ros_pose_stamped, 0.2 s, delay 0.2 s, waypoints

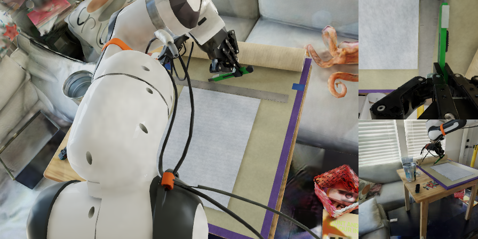R 693 -109 78, -8 -40 -91, 98 -22 1, 8. Camera 151 -179 724, 51 26 -82, 13 -97 -22
pose: {position: {x: 0.6929, y: -0.1090, z: 0.0781}, orientation: {x: 0.765, y: 0.609, z: -0.159, w: 0.136}}
gripper: {position: 0.0076}

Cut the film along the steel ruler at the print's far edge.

pose: {position: {x: 0.6918, y: -0.1168, z: 0.0771}, orientation: {x: 0.766, y: 0.608, z: -0.161, w: 0.133}}
gripper: {position: 0.0004}
